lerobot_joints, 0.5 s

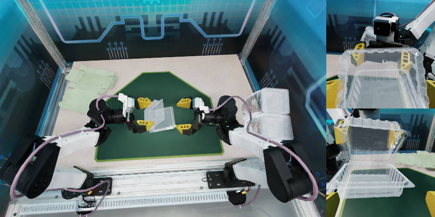R joints 14 68 20 41 -68 -9, 219 -90 203, 13 99 -4, 99 -13 5, 92. L joints -28 79 27 59 61 -9, 214 22 239, 1 -100 5, -100 -1 6, 83. Camera -136 -6 824, 53 -3 -85, -6 -100 0
{"right_j1.pos": 13.9, "right_j2.pos": 67.9, "right_j3.pos": 19.8, "right_j4.pos": 41.4, "right_j5.pos": -67.8, "right_j6.pos": -8.9, "right_grip.pos": 99, "left_j1.pos": -28.5, "left_j2.pos": 78.9, "left_j3.pos": 27.4, "left_j4.pos": 58.9, "left_j5.pos": 60.5, "left_j6.pos": -9.4, "left_grip.pos": 89}

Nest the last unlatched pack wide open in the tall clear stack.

{"right_j1.pos": 9.1, "right_j2.pos": 70.8, "right_j3.pos": 27.0, "right_j4.pos": 56.8, "right_j5.pos": -69.1, "right_j6.pos": 3.0, "right_grip.pos": 45, "left_j1.pos": -30.1, "left_j2.pos": 78.0, "left_j3.pos": 28.2, "left_j4.pos": 65.2, "left_j5.pos": 52.9, "left_j6.pos": -62.1, "left_grip.pos": 74}
